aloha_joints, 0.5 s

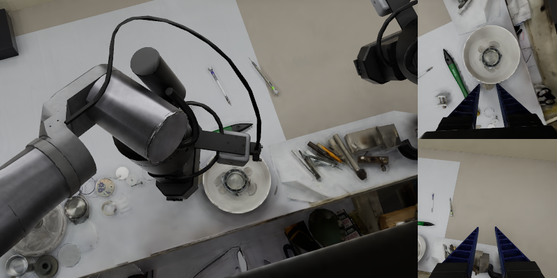R joints -19 -49 13 -102 -42 70 -74, 437 -326 92, 49 7 -87, 14 -99 0, 39. L joints -66 22 -72 -64 76 63 147, 357 -22 13, -11 -28 -95, -93 36 0, 40. Camera 140 23 884, 29 -9 -95, -29 -96 0
[-1.157, 0.385, -1.250, -1.116, 1.335, 1.093, 2.567, 0.38, -0.324, -0.848, 0.220, -1.785, -0.737, 1.221, -1.292, 0.38]

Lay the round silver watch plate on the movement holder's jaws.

[-1.163, 0.394, -1.266, -1.130, 1.334, 1.084, 2.550, 0.16, -0.324, -0.848, 0.220, -1.785, -0.737, 1.221, -1.292, 0.38]
